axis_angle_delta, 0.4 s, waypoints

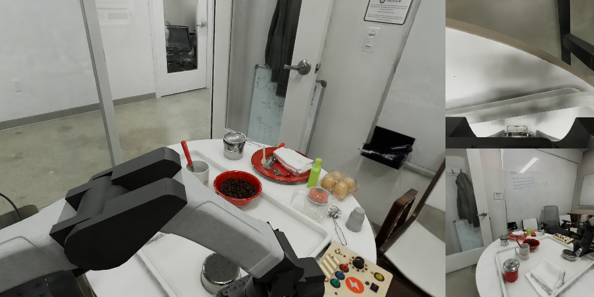R 426 -172 28, 5 25 -97, -96 28 2, 46. Camera 158 -375 590, 63 60 -49, 70 -71 4

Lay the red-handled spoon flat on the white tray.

position: 0.9 1.8 6.8; rotation: -0.58 -0.49 0.66 8.3; gripper: 4.5
